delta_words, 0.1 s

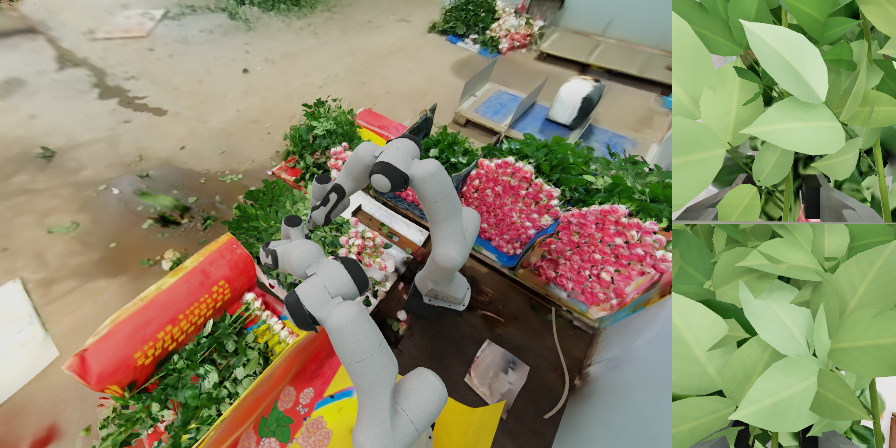R -89 1140 919, -12 99 6, 44 0 90, 26. L -194 1141 700, -13 99 5, 44 1 90, 27. Camera 1251, 0 79 61, 100 0 0

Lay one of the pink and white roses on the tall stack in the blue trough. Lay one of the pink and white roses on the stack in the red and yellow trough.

R left 3 down 3 tipaway 0 open 1 L left 1 down 2 away 2 tipaway 1 open 1
